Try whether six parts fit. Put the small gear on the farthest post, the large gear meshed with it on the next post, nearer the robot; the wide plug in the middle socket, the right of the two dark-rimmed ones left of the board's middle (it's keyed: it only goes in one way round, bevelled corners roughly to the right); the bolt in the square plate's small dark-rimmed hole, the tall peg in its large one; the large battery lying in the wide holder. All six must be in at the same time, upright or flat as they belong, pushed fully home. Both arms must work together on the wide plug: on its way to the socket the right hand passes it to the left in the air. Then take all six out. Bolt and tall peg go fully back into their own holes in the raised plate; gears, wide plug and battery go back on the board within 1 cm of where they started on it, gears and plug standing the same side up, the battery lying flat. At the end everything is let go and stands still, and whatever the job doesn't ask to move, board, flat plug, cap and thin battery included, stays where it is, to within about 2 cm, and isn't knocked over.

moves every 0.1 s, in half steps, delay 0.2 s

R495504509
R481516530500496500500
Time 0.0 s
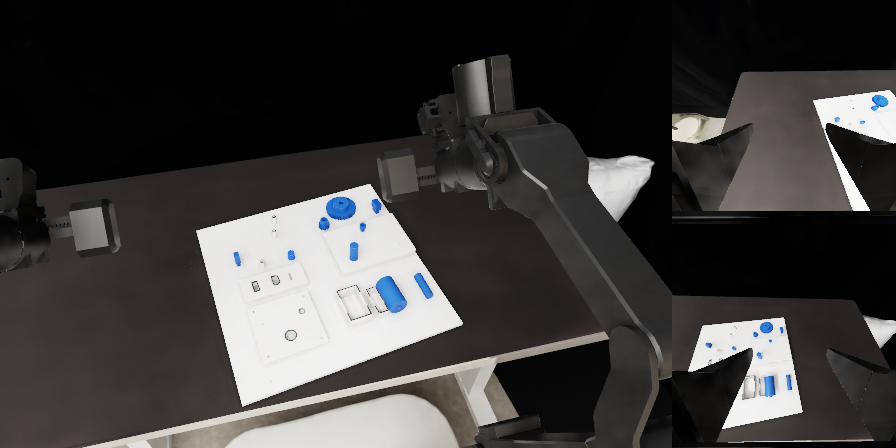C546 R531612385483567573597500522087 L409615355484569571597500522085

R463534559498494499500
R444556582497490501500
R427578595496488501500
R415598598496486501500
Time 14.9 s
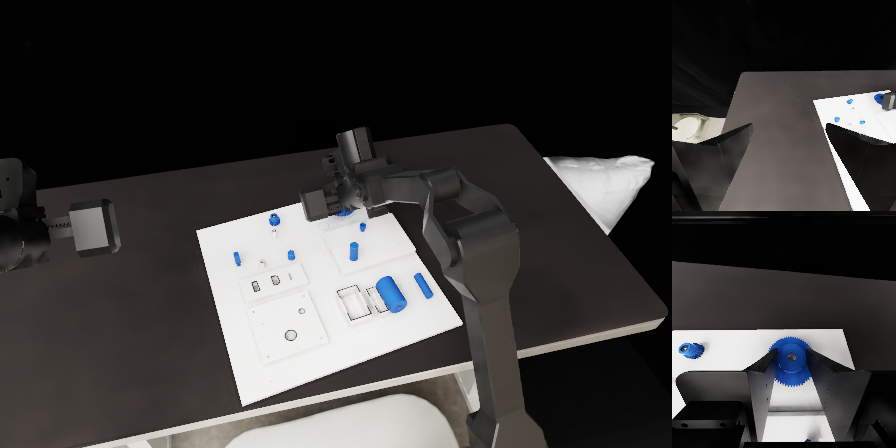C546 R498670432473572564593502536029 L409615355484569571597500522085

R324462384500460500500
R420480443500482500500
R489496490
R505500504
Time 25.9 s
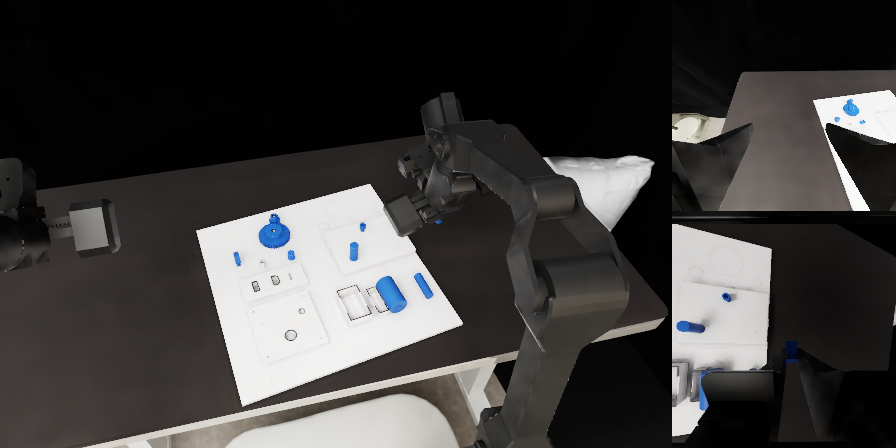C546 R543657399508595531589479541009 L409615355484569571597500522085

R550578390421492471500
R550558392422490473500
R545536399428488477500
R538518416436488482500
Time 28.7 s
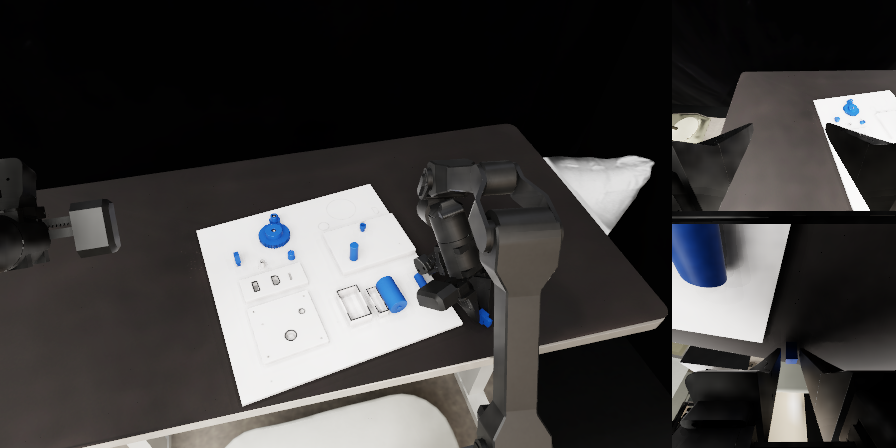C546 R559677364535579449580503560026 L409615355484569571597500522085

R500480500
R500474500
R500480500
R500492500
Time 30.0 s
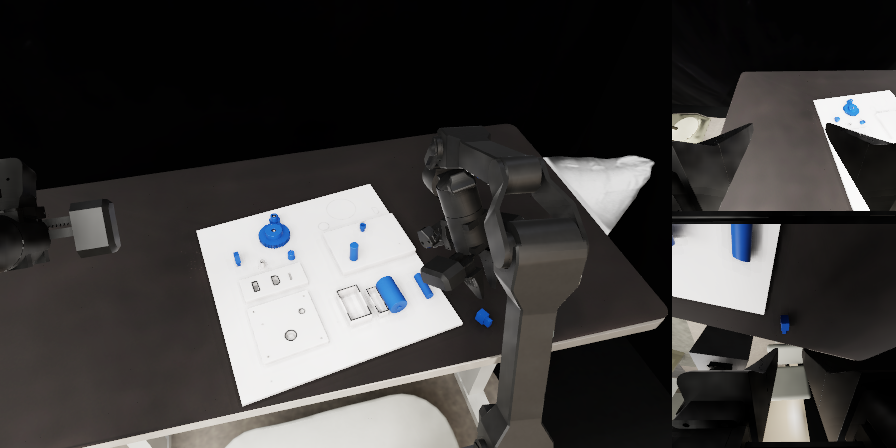C546 R559663367534586461579496561028 L409615355484569571597500522085

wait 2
R501502498501502503500
R502506494508504513500
R503510491520506528500
R504514489531508540500
R503514491541506546500
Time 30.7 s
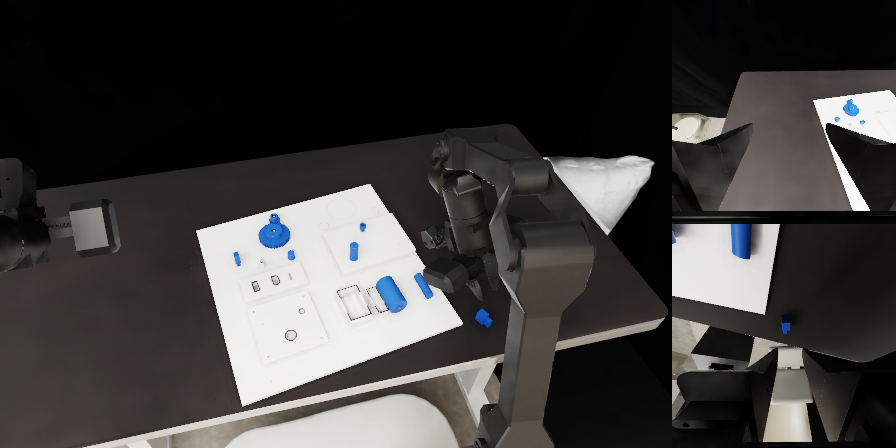C546 R559663365529589464581498559028 L409615355484569571597500522085

R503510497552500545500
R504504501558496541500
R505496504560492534500
R504490506561490525500
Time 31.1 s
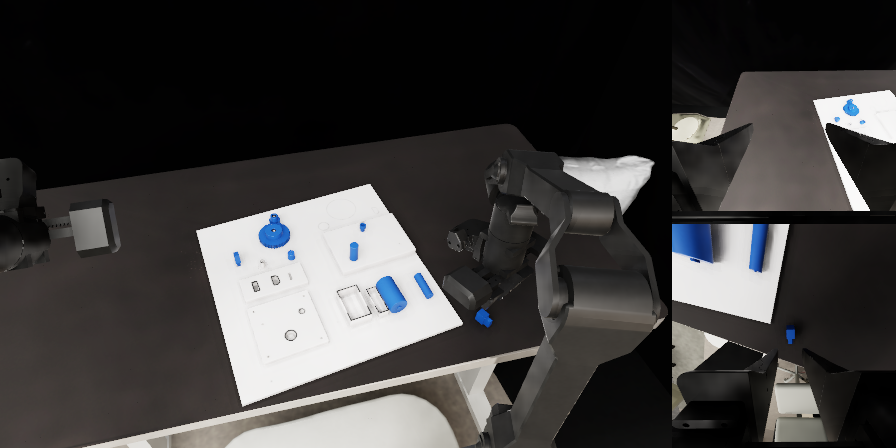C546 R560666364498600492582506557028 L409615355484569571597500522085

R506488506556490515500
R505488504544490509500
R502492501527494503500
R500498500512498502500
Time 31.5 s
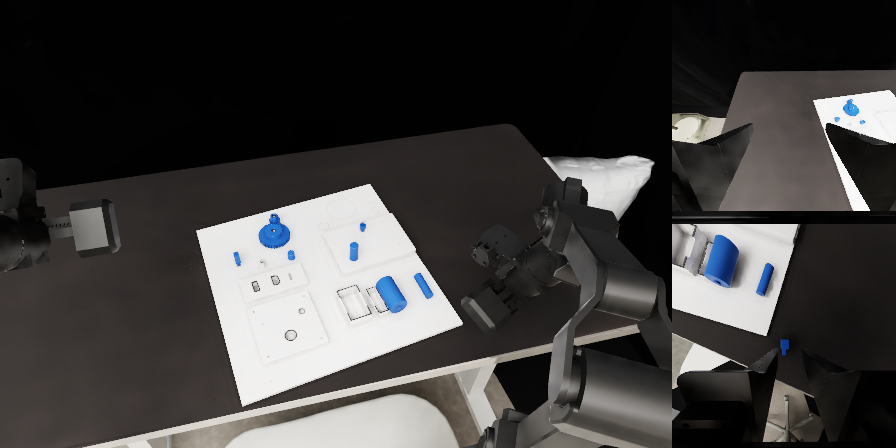C546 R561664365482594530578495562028 L409615355484569571597500522085

hold
hold
hold
hold
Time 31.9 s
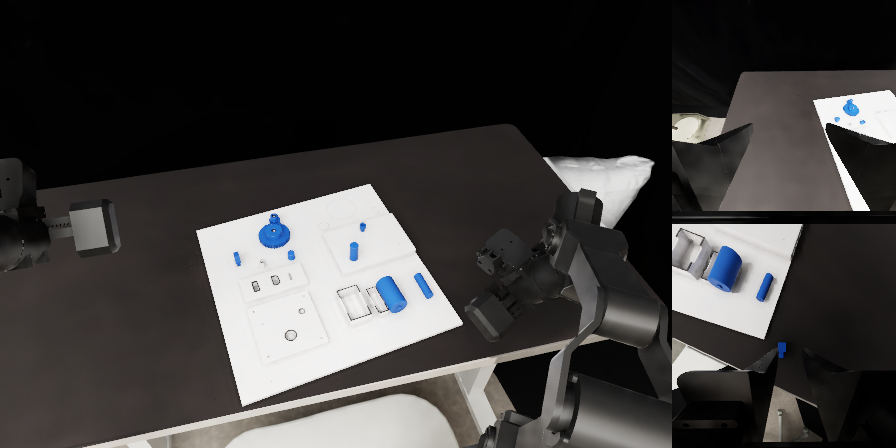C546 R561663365480590538577491563028 L409615355484569571597500522085

R499516497493500502500
R497550490478500507500
R496560486473500510500
R499534491485500506500
R499510497
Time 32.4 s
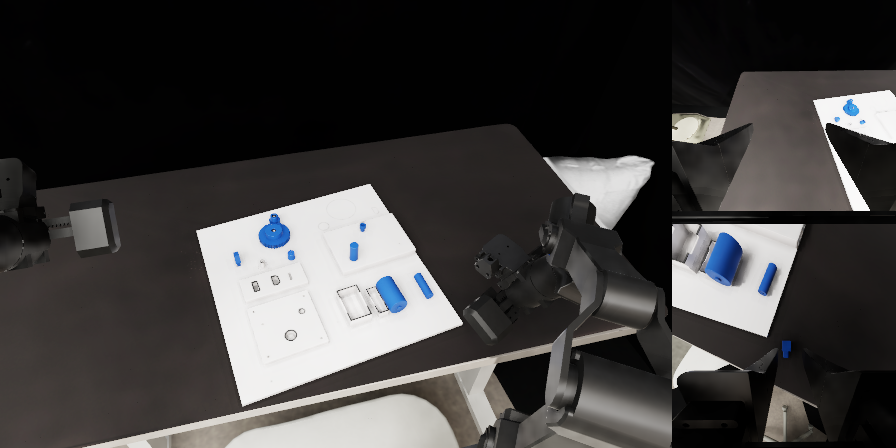C546 R560669364477593530577499563028 L409615355484569571597500522085

hold
hold
hold
hold
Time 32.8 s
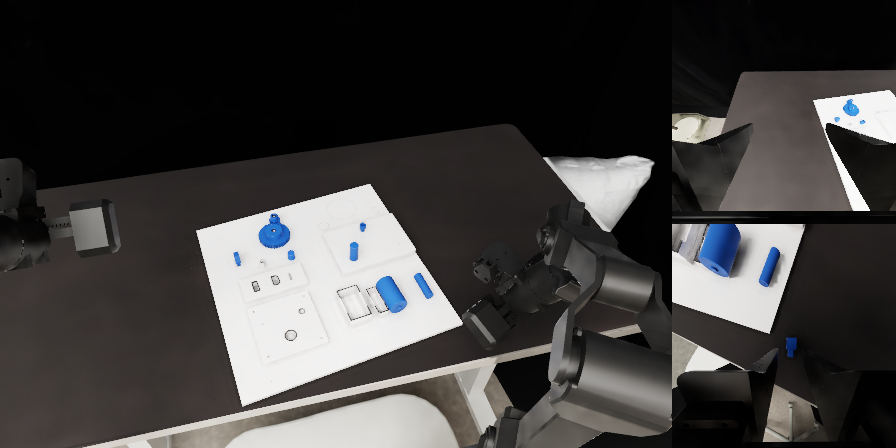C546 R560672363476593526578502563028 L409615355484569571597500522085

R502506501500502500500
R502512501500506500500
R500516500
R500516500
R500512500
R500512500
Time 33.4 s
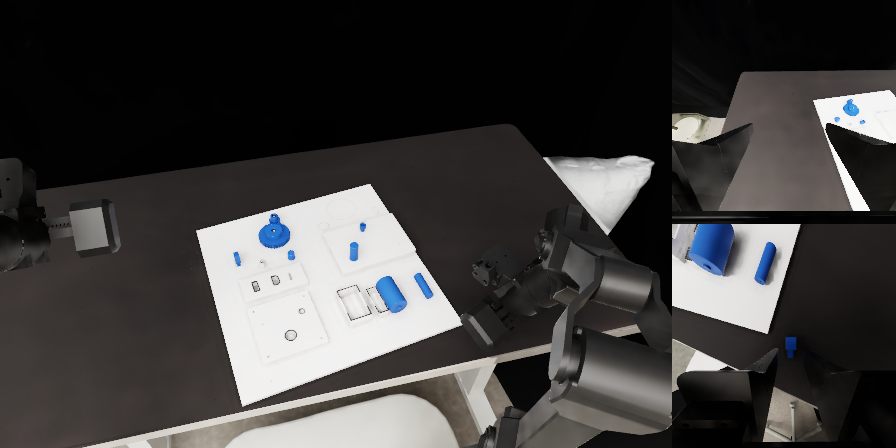C546 R560674363477593527579502561028 L409615355484569571597500522085

R500512500
R500512500
R500508500
R500508500499500502495
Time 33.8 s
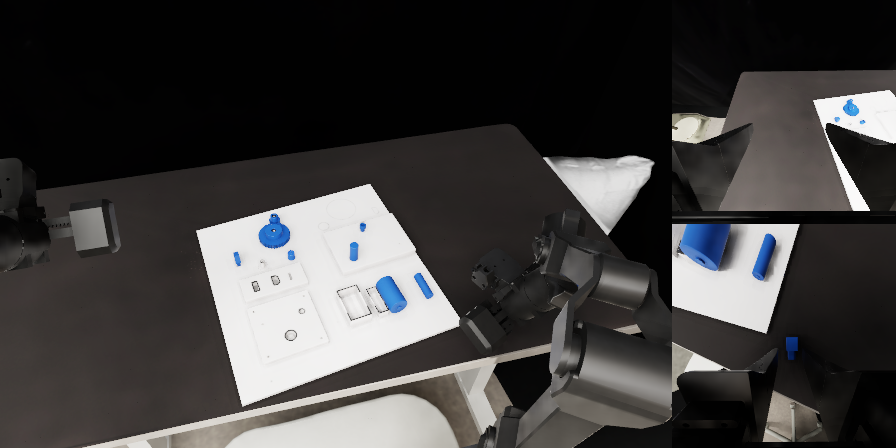C546 R560676363476593527579502561028 L409615355484569571597500522085

R500508500499500502495
R500504500500500500482
R500500500500500500485
R498500499500498500495
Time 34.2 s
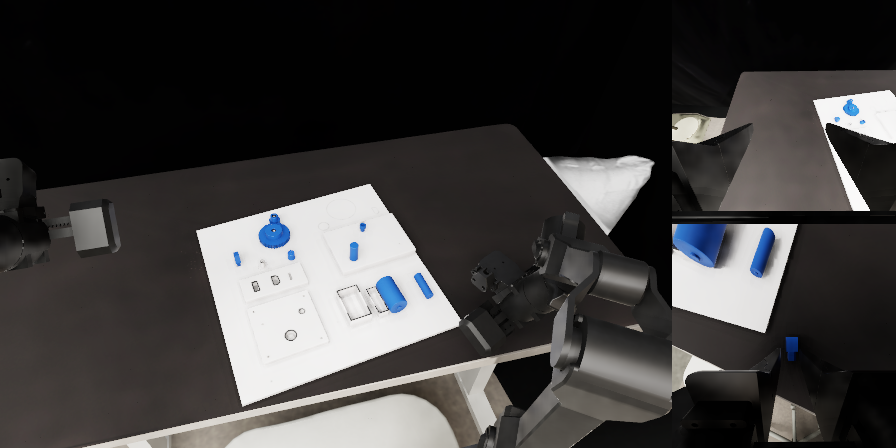C546 R560677363476593527579503561017 L409615355484569571597500522085

hold
hold
hold
R500498500
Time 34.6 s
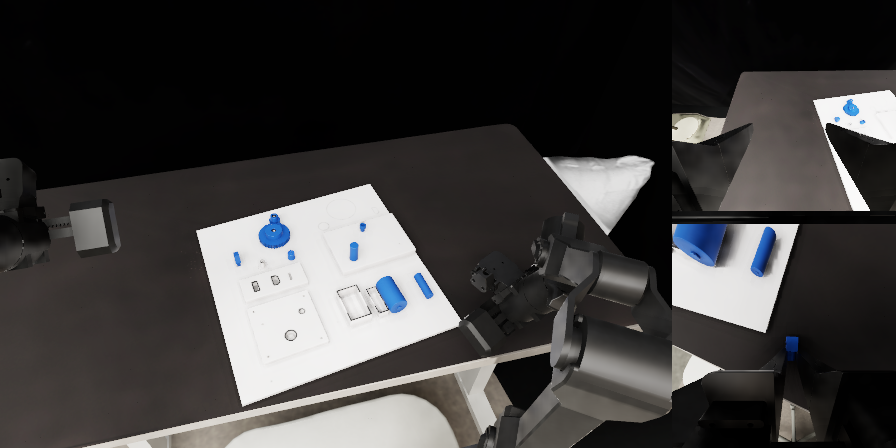C546 R560677363476593527579503561009 L409615355484569571597500522085

R500492500
R500482500
R500474500
R502482501
R500494500
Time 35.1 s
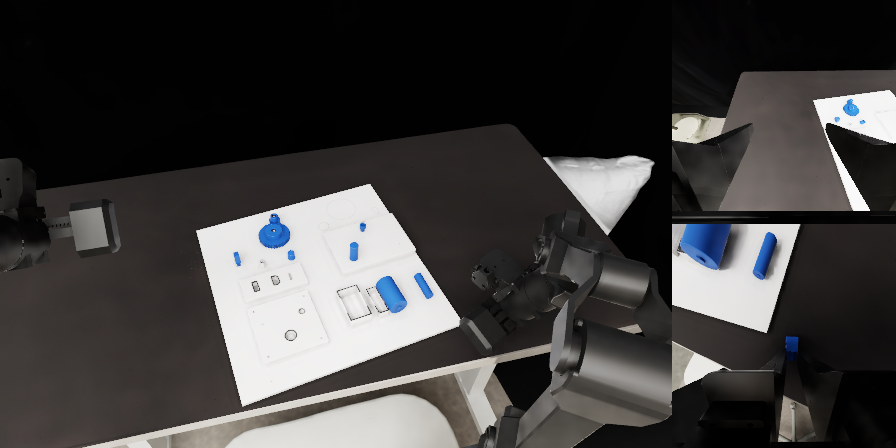C546 R560675363476593527579503561009 L409615355484569571597500522085

R500500500
hold
R496498505
R485494520507494498500
R465490539514488496500
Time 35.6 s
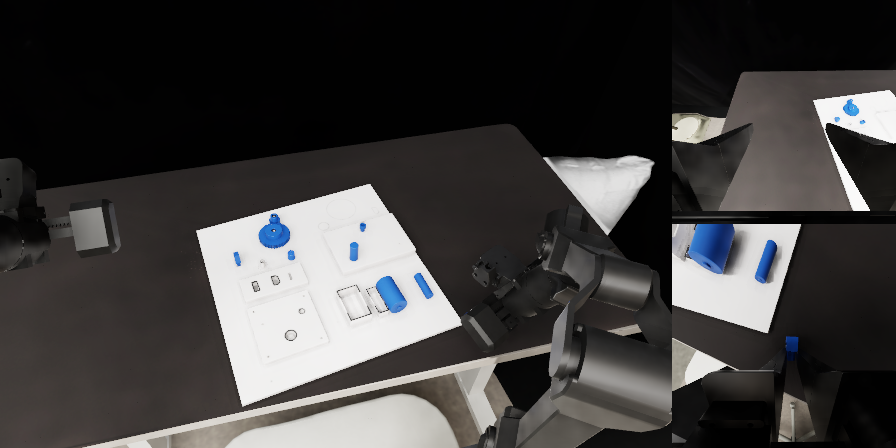C546 R560674363476593527579503561009 L409615355484569571597500522085

R446484558520484496500
R423476569524480498500
R399468573530474500500
R373460573535470504500
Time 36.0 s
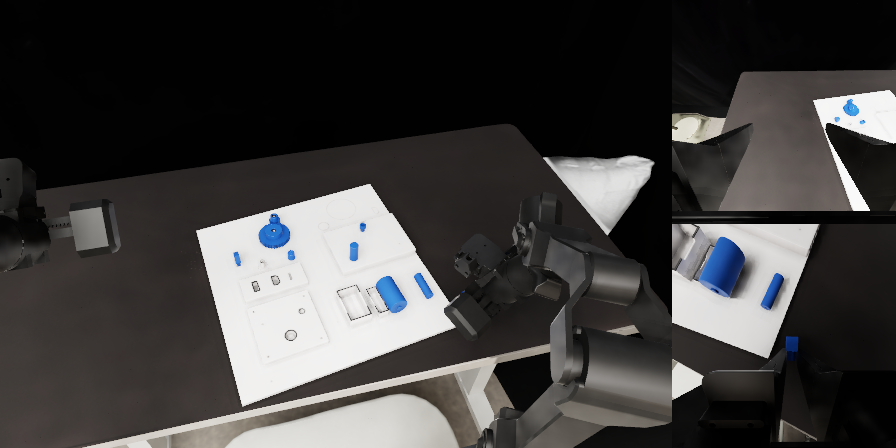C546 R552671371475591534573494568009 L409615355484569571597500522085

R351452563537468509500
R329442547538466513500
R316434525536464519500
R310428500534464524500
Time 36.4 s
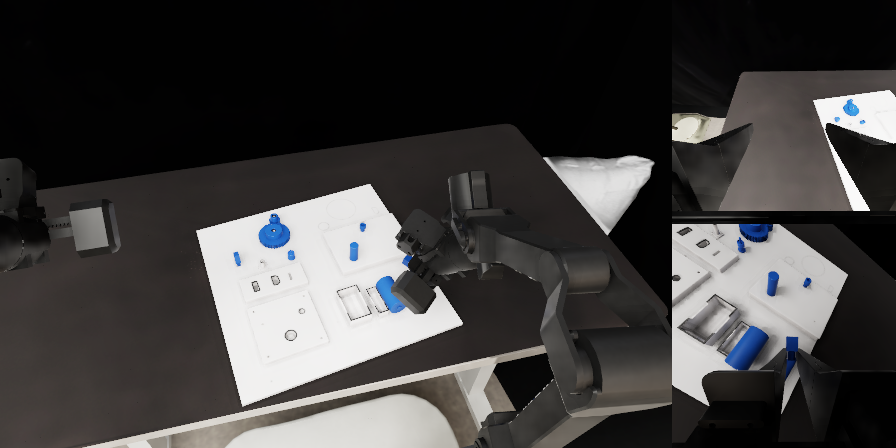C546 R526663385464580548558479579009 L409615355484569571597500522085

R311426477531464528500
R321426455526464528500
R339428440520466528500
R364434434516472529500
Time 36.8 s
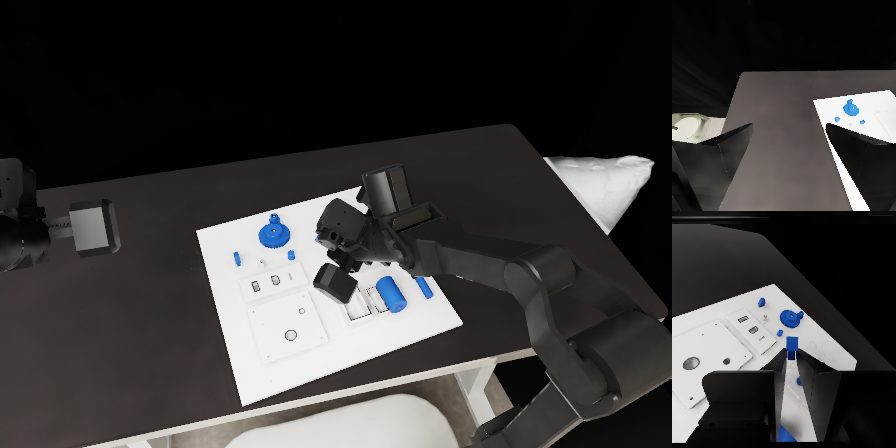C546 R488649384439560552541468585009 L409615355484569571597500522085

R391446435510476525500
R423460446507482517500
R457476466503488510500
R483488488502496505500
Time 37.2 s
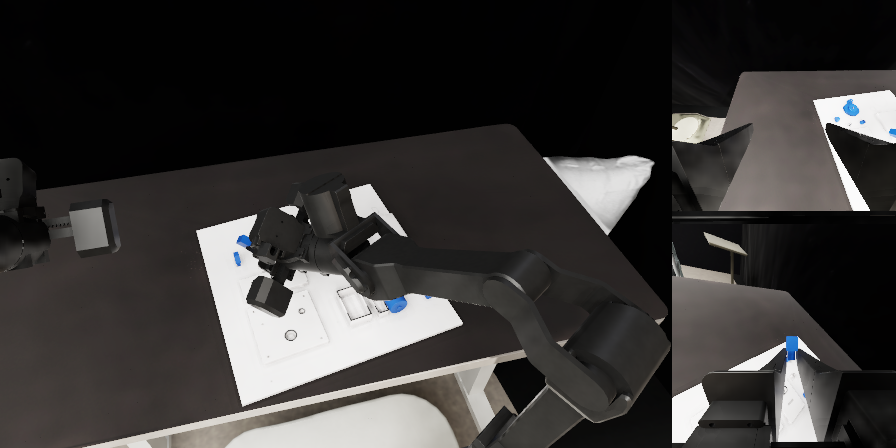C546 R462637371421543543530465589009 L409615355484569571597500522085

R496498499
hold
hold
hold
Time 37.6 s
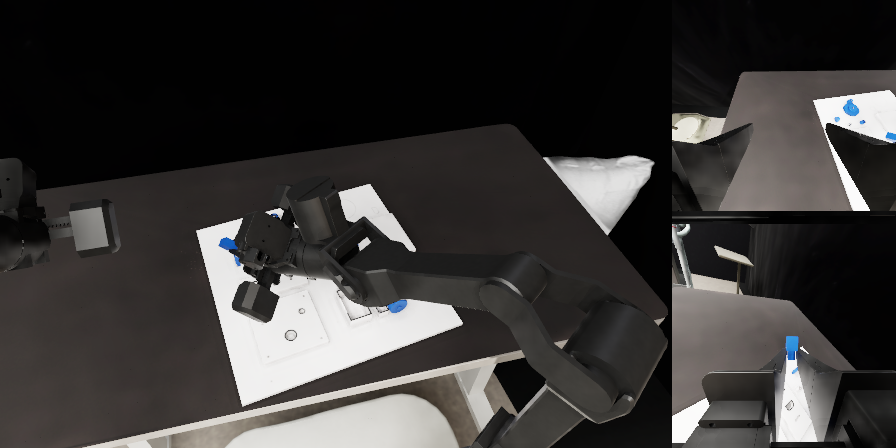C546 R458635369418540541528465589009 L409615355484569571597500522085

hold
L502500501499500497500
L509502505498498493500
L518504510497496484500
L526508515494494475500
L533510520490492467500
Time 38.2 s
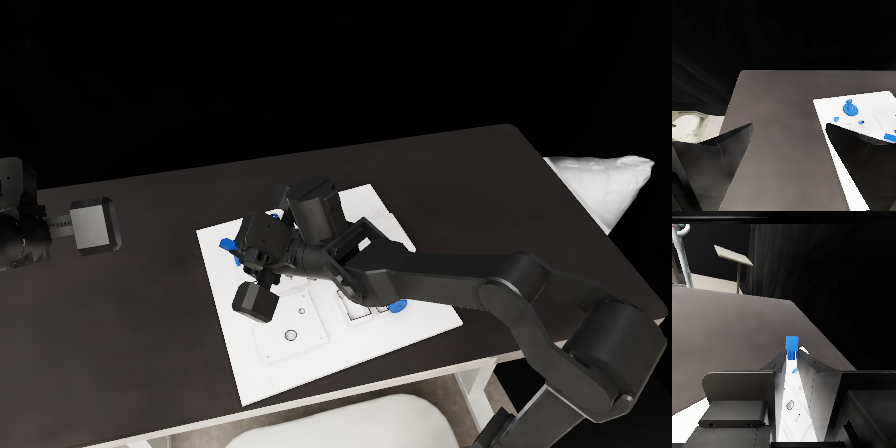C546 R458635369418540541528465589009 L410615356485570570597497524085

L541512523488490462500
L547514523485488459500
L554516523481486456500
L558518522478482454500
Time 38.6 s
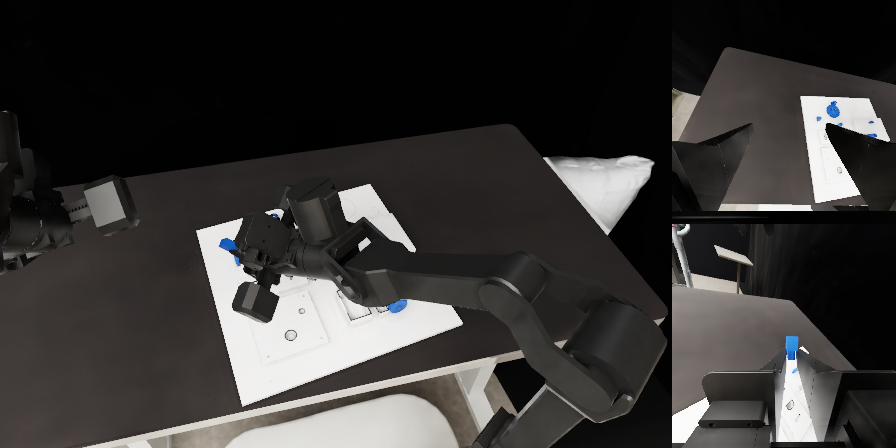C546 R458635369418540541528465589009 L417617360497577564592477532085

L561520521474480453500
L561520519469478454500
L564518516467474455500
L564520511466474459500
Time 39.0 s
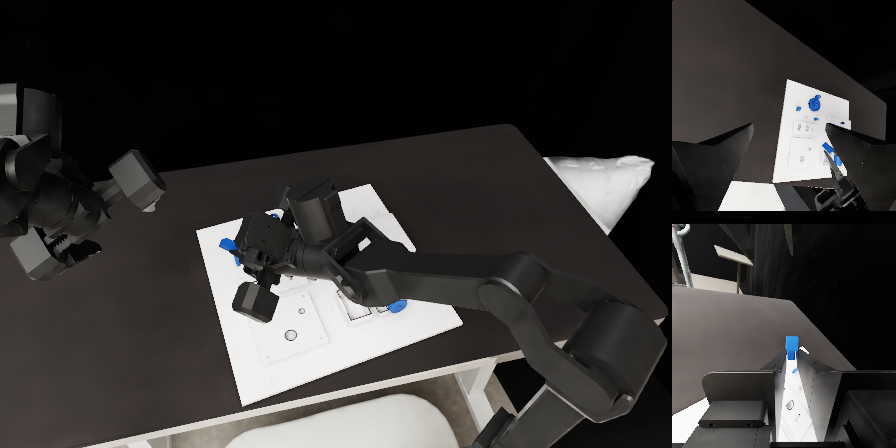C546 R458635369418540541528465589009 L430621365517585549573456552085

L561518508466474463500
L559518508465474467500
L553516506466476471500
L548514502469476474500
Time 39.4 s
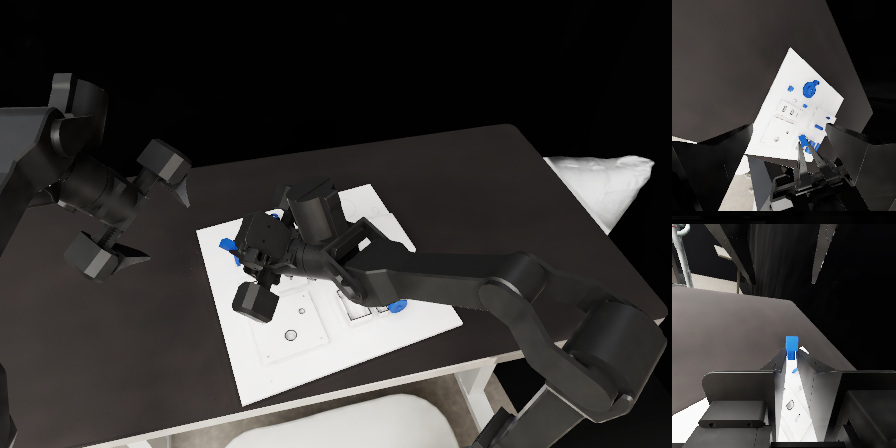C546 R458635369418540541528465589009 L442625368531589533549455575085

L542512500471480479500
L534510499475484485500
L523506500483488488500
L513504500490492492500
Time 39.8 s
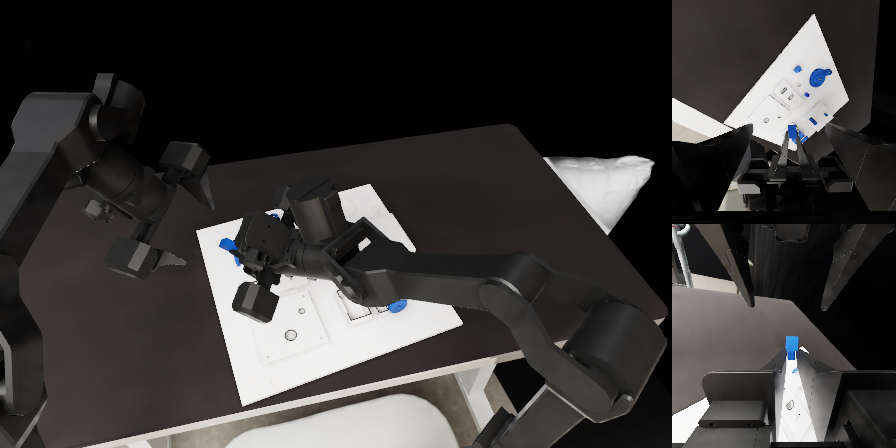C546 R458635369418540541528465589009 L450628368539590521532465588085

L506500500
hold
hold
hold
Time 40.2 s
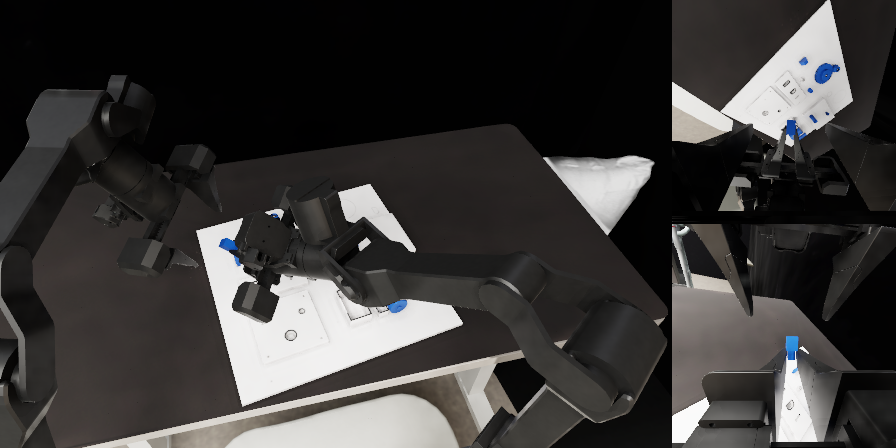C546 R458635369418540541528465589009 L452628368542589517527470591085

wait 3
L504504501504502499460
L508508503508504501460
L508510503509506499460
L508508503507506498480
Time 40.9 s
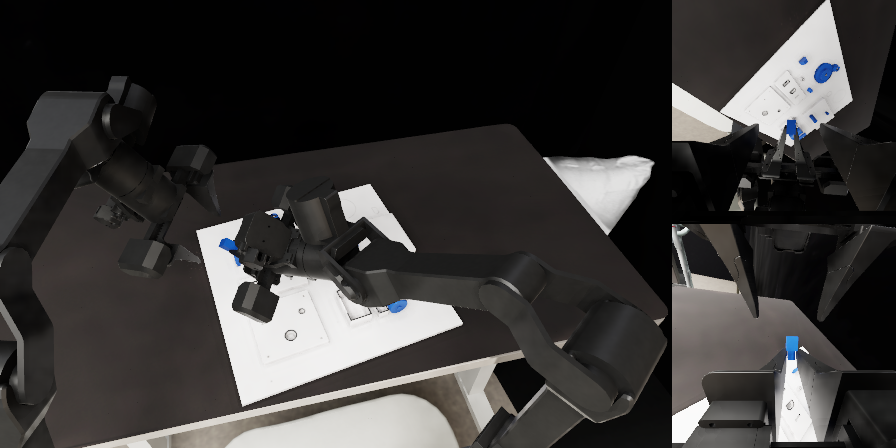C546 R458635369418540541528465589009 L453629368542589519528467590050

L506506502504502499496
L503506503502500501495
L503508503
L504508501
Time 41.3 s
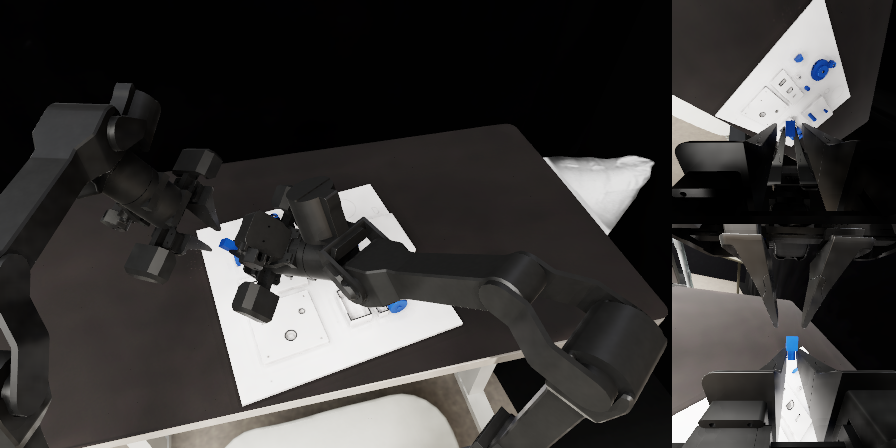C546 R458635369418540541528465589009 L454630369543588521530464588024

L502508501
L503506503
L503506503
L503506503
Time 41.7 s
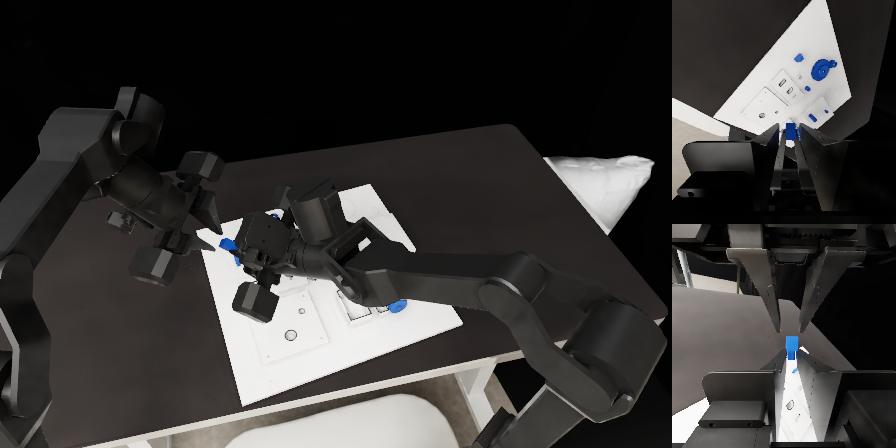C546 R458635369418540541528465589009 L455632369543588521530464588023

L504510501
L502508501
L502506501
L504504501
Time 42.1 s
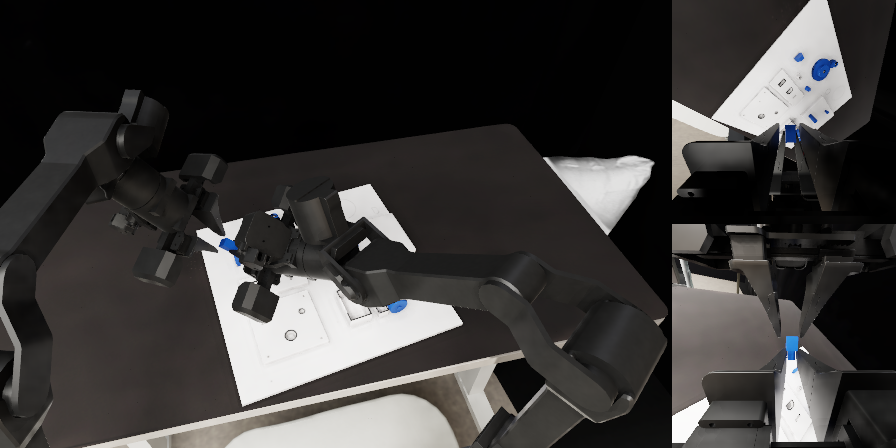C546 R458635369418540541528465589009 L455633369543588521530464588023

L502504501500500500482
L499502502500500500482
L499500502500500500493
hold
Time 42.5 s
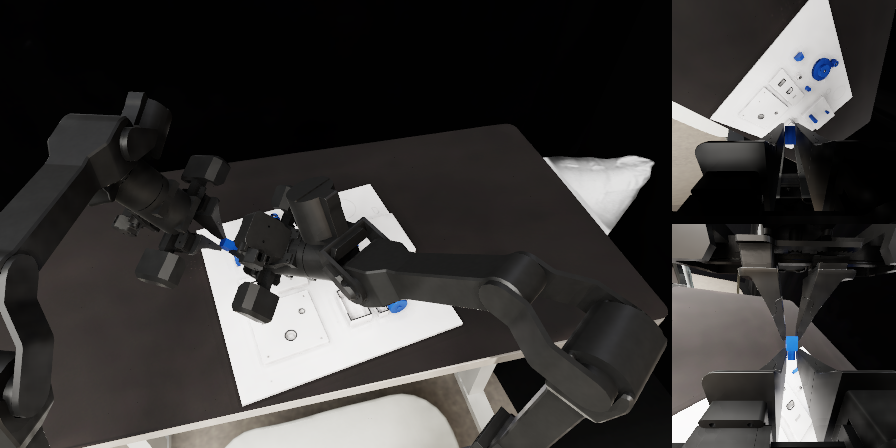C546 R458636368418540541528465589009 L456634369543588522530464588011

hold
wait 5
R500500500500500500514
R498500499500500500514
R500500500500500500510
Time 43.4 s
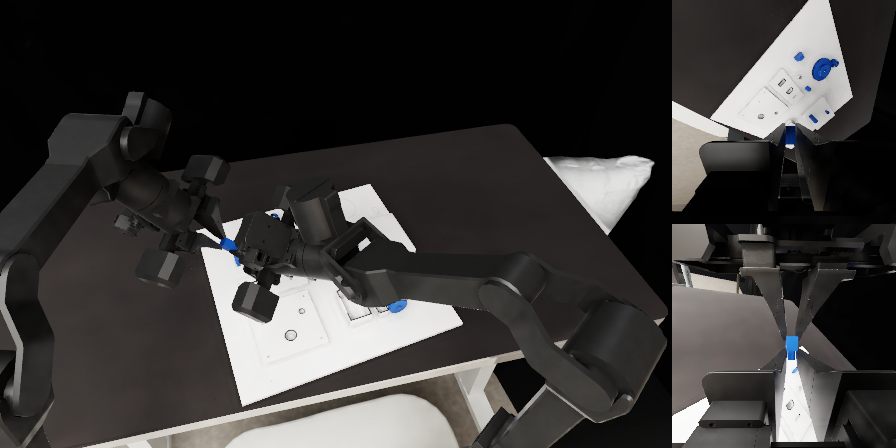C546 R458636369418540542529465589011 L456634369543588521530464588009

hold
hold
hold
hold
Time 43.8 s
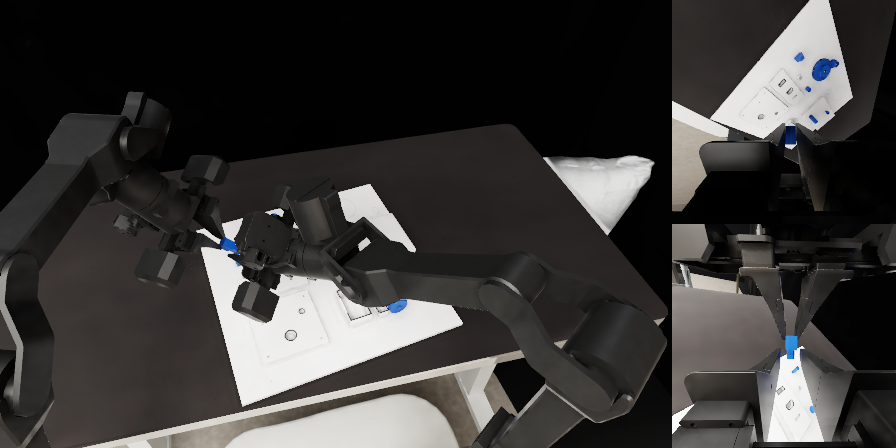C546 R458635369418540542529465589022 L456634369543588521530464588009

hold
R503498497500500500506
R508496494500500500506
R511496493
R510498495
R508498496
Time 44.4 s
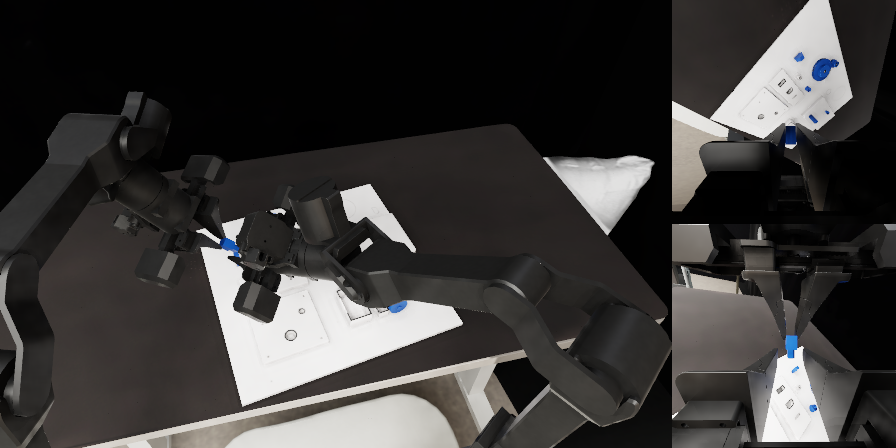C546 R459635368418540542529465589029 L456634370543588521530464588009

R506498496
R506498496 L499498497
R505498498 L496494499
R505498498 L494492498
